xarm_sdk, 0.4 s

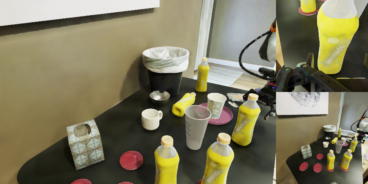R 281 -191 121, 26 81 -53, 95 -30 0, 88. Camera 219 573 564, 61 -65 -46, -75 -66 -5
arm.set_servo_cartesian([280.6, -190.8, 120.9, -179.9, -58.2, 72.4])
arm.set_gripper_position(848)

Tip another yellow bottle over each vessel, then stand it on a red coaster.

arm.set_servo_cartesian([292.2, -147.9, 92.8, -179.7, -58.1, 72.6])
arm.set_gripper_position(846)
